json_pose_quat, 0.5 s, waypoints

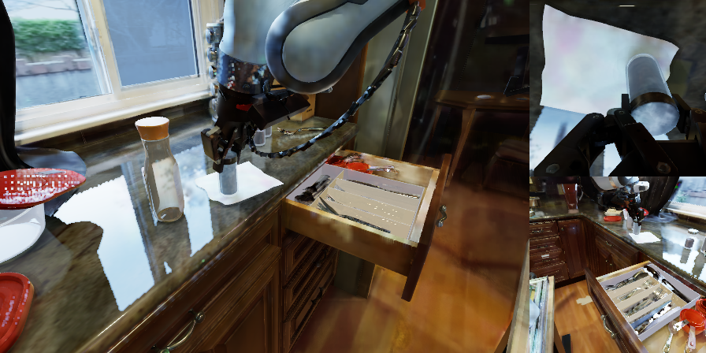R 620 290 77, 29 4 -96, -13 99 0, 44. Camera 209 605 321, 61 -63 -47, -72 -69 0
{"arm": {"position": [0.620, 0.290, 0.077], "rotation": [0.148, -0.064, 0.987, 0.008], "gripper": 0.044}}

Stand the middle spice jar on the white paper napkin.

{"arm": {"position": [0.618, 0.287, 0.108], "gripper": 0.067}}
